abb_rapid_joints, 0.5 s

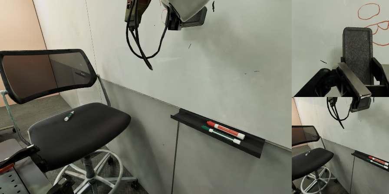R joints -5 -8 -22 -133 110 138 -35, 618 -189 391, 95 25 -21, 23 -4 97, 47. Camera 169 -375 306, 75 55 -38, 59 -81 -1
MoveAbsJ [-4.9,-8.0,-21.8,-132.7,110.1,137.7,-35.4], vmax, fine, tool0;
g_MoveTo 46.6;

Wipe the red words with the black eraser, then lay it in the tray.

MoveAbsJ [-5.3,-3.0,-21.9,-132.1,90.6,142.2,-13.4], vmax, fine, tool0;
g_MoveTo 6.2;
